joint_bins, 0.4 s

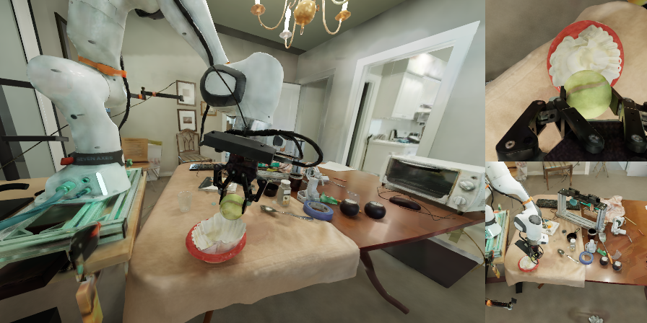R joints -20 17 -23 -133 2 140 -86, 340 -340 119, -17 4 -98, -66 74 14, 59. Camera 188 -659 323, 46 86 -24, 89 -46 6

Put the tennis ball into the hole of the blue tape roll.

128 160 146 181 160 122 151 55
